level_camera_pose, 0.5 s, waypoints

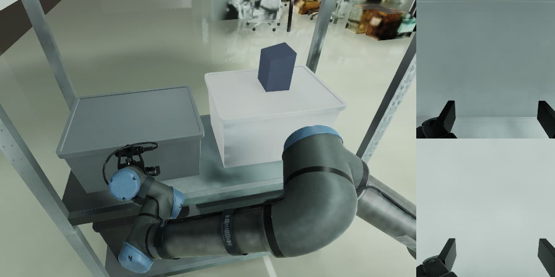R 1090 341 -800, 46 88 7, 17 -1 -99, 87. L -262 687 636, -15 65 75, 98 0 20, 87. Camera 761, -1 64 77, 100 2 0
R772585050546588507517499401087 L435672409485565575598500520087

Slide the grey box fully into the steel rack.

L445665381484564575598500520088
